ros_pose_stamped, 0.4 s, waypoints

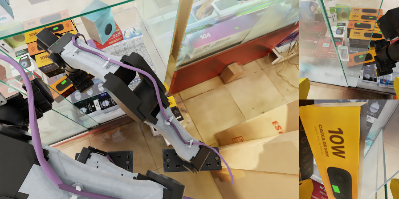R 324 270 547, 15 29 -94, -74 -60 -30, 85. L 146 291 797, 73 42 -54, 48 -88 -2, 93. Camera -1 -1 1137, 35 -2 -94, -4 -100 1
right_pose: {position: {x: 0.3239, y: 0.2696, z: 0.5473}, orientation: {x: -0.894, y: 0.416, z: -0.007, w: 0.166}}
right_gripper: {position: 0.0845}
left_pose: {position: {x: 0.1461, y: 0.2909, z: 0.7972}, orientation: {x: -0.851, y: -0.213, z: -0.462, w: 0.130}}
left_gripper: {position: 0.0930}

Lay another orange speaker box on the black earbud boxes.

right_pose: {position: {x: 0.3320, y: 0.2843, z: 0.5475}, orientation: {x: -0.898, y: 0.405, z: 0.013, w: 0.171}}
right_gripper: {position: 0.0859}
left_pose: {position: {x: 0.1461, y: 0.2909, z: 0.7973}, orientation: {x: -0.851, y: -0.213, z: -0.462, w: 0.130}}
